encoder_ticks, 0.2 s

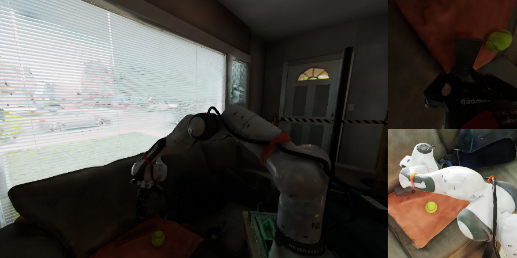R joints -35 61 12 -83 19 140 -83, 654 -237 216, 16 34 -92, -63 76 17, 52. Camera 245 458 833, 15 -97 -17, -99 -15 -1
1646,2737,2188,1100,2266,3643,1107,52

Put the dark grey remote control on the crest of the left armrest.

1636,2704,2190,1061,2268,3621,1107,11
